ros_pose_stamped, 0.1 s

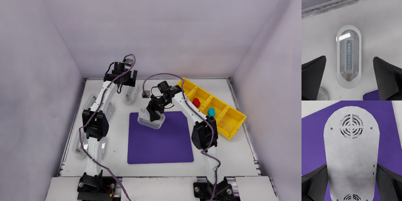R 378 24 127, -11 67 -74, 94 -18 -30, 70. L 600 188 168, 72 -20 -67, -25 -97 1, 78. Camera -83 6 989, 55 3 -84, 4 -100 -1
right_pose: {position: {x: 0.3776, y: 0.0239, z: 0.1267}, orientation: {x: -0.748, y: -0.555, z: -0.168, w: 0.323}}
right_gripper: {position: 0.0701}
left_pose: {position: {x: 0.6002, y: 0.1881, z: 0.1678}, orientation: {x: 0.906, y: -0.115, z: 0.403, w: 0.057}}
left_gripper: {position: 0.0785}

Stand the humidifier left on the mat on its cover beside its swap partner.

right_pose: {position: {x: 0.3850, y: 0.0263, z: 0.1458}, orientation: {x: -0.765, y: -0.457, z: -0.176, w: 0.419}}
right_gripper: {position: 0.0296}
left_pose: {position: {x: 0.5794, y: 0.1850, z: 0.1680}, orientation: {x: 0.902, y: -0.060, z: 0.404, w: 0.137}}
left_gripper: {position: 0.0797}
